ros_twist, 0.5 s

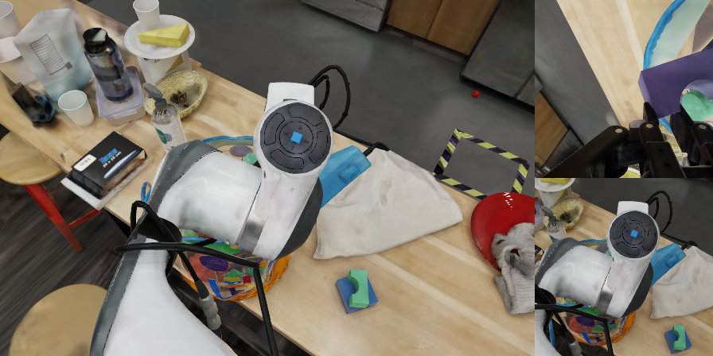R 543 136 339, 54 24 -81, -79 48 -38, 19. Camera 147 -10 882, 50 22 -83, 41 -91 0

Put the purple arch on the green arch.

twist: {linear: {x: -0.035, y: -0.106, z: 0.017}, angular: {x: 0.15, y: 0.34, z: -0.58}}
gripper: {position: 0.000}
